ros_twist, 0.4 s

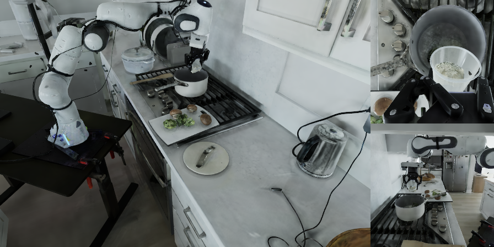R 583 404 217, -16 18 -97, 66 75 3, 61. Camera 905 -755 744, -25 76 -61, 95 31 0

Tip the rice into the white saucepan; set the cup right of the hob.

twist: {linear: {x: -0.001, y: 0.030, z: -0.001}, angular: {x: -0.04, y: -0.04, z: 0.06}}
gripper: {position: 0.061}
